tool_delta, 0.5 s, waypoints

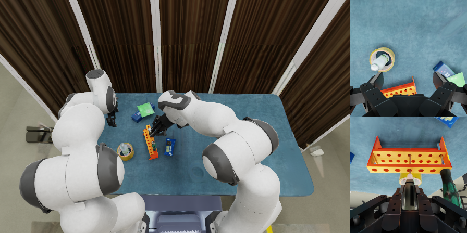R -117 974 530, -67 71 -21, 30 0 -95, 16. L -309 901 574, 0 100 0, -4 0 100, 85. Camera 1133, 1 84 55, 100 -1 0

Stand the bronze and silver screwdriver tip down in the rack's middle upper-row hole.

R506501506500500500484 L500500500500500500499
